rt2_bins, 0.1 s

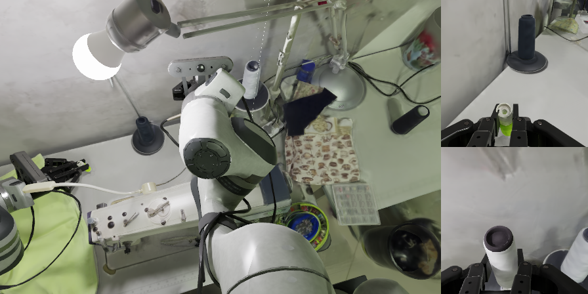R 642 -91 254, 81 -14 -57, -17 -98 0, 34. L 602 323 4, 42 -73 -53, -87 -50 0, 18. Camera 226 -30 831, 37 -9 -93, -25 -97 0

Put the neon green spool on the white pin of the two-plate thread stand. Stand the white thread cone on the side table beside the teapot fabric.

0 128 128 132 128 128 128 255 128 128 128 128 128 128 254
